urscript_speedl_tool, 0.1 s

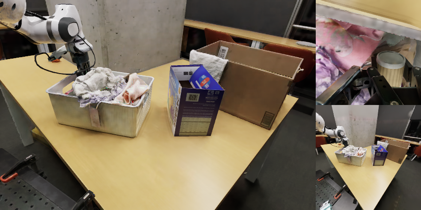R -318 425 869, 11 99 5, -5 -4 100, 41. Camera 543, 3 52 85, 100 -6 0

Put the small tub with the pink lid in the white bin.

speedl(in_tool([-0.003, -0.001, -0.005, 0.00, 0.00, 0.00]), a=5)
rq_move(251)
